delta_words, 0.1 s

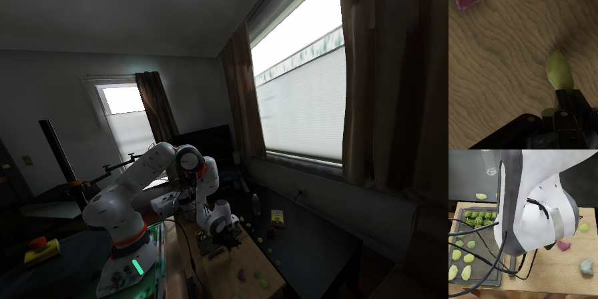R -111 795 638, -3 100 0, -97 -3 24, 4. Camera 885, -4 22 97, 98 18 0

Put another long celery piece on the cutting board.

R left 85 up 16 away 44 ccw 16 tipleft 1 close 4
